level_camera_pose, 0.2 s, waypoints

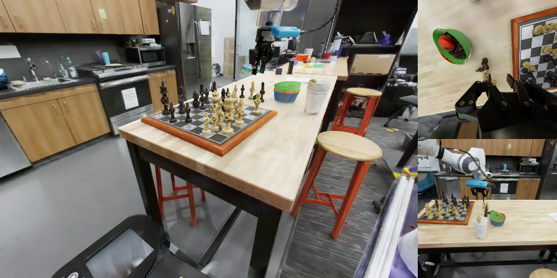R 216 129 834, -6 99 10, -80 1 -60, 49. Camera 273, -1 49 87, 100 2 0
R554532458494599510420501440049

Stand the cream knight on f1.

R553536468494600508417500444049
